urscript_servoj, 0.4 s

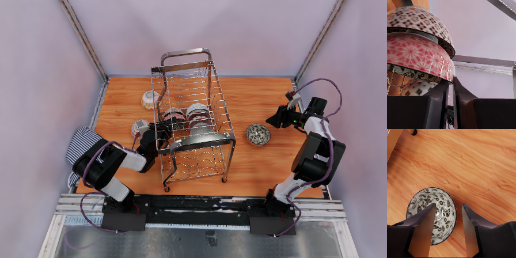R joints -25 95 61 -22 -56 -32, 378 -337 124, 63 62 -46, 55 -78 -29, 35. L joints -32 89 18 65 -20 -95, 352 118 147, 97 -20 -11, 12 4 99, 6. Camera -178 -5 961, 51 3 -86, 3 -100 -2
servoj([-0.4433, 1.6516, 1.0561, -0.3845, -0.9845, -0.5637]) # right
rq_move(152) # right
servoj([-0.5515, 1.5546, 0.3130, 1.1404, -0.3472, -1.6604]) # left
rq_move(238) # left

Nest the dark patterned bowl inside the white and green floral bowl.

rq_move(149) # right
servoj([-0.6233, 1.4482, 0.2578, 1.2537, -0.4226, -1.5831]) # left
rq_move(255) # left
